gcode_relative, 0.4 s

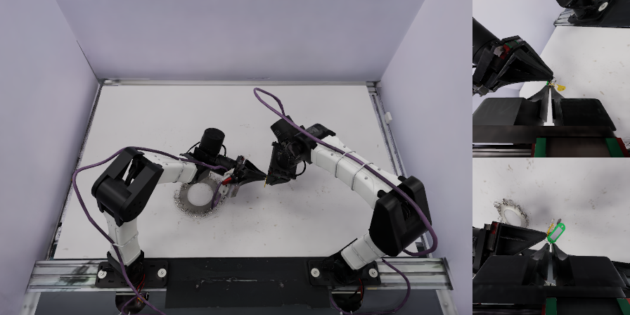R 244 -98 133, 22 26 -94, -18 -94 -30, 3. L 257 -71 122, -35 -92 -17, -57 35 -74, 3. Camera -172 9 946, 52 0 -86, -1 -100 0

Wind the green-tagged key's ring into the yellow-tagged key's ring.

T1 G91 G1 X-0.8 Y-1.3 Z0.6 A0.1 B-0.1 C0.1 S0.0
T2 G91 G1 X0.1 Y0.1 Z-0.1 A0.1 B0.0 C-0.2 S0.0
